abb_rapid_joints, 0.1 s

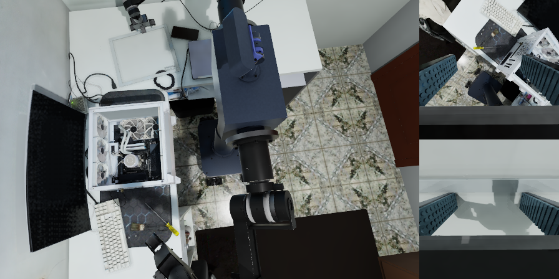R joints -30 30 -61 57 60 -82, 451 -734 5, 8 -47 -88, 99 17 0, 84. L joints -56 2 -105 76 -126 118, 303 492 541, 30 -2 -95, 60 -77 21, 84. Camera 152 318 1271, -2 -21 -98, -99 12 0
T_ROB_R: MoveAbsJ [-30.3,29.9,-60.6,56.8,59.6,-82.2], vmax, fine, tool0;
T_ROB_R: g_MoveTo 84.4;
T_ROB_L: MoveAbsJ [-56.3,2.2,-104.8,75.7,-126.4,118.4], vmax, fine, tool0;
T_ROB_L: g_MoveTo 84.4;

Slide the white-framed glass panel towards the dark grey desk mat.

T_ROB_R: MoveAbsJ [-30.2,30.5,-61.9,55.9,61.3,-79.4], vmax, fine, tool0;
